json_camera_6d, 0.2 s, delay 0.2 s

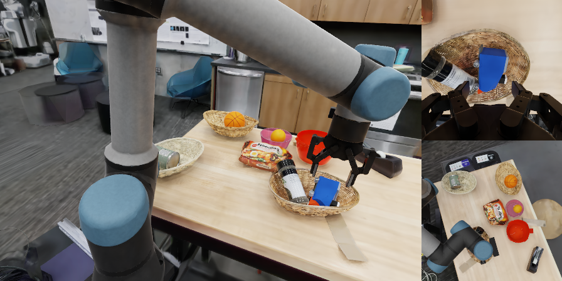R 298 90 600, -11 92 38, 89 26 -36, 70. Camera 467, 2 -88 -48
{"arm": {"position": [0.298, 0.090, 0.600], "rotation": [0.432, -0.300, 0.850, 0.894, 0.262, -0.362], "gripper": 0.070}}

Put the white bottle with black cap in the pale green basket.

{"arm": {"position": [0.255, 0.086, 0.602], "rotation": [0.079, -0.564, 0.822, 0.989, 0.148, 0.006], "gripper": 0.070}}
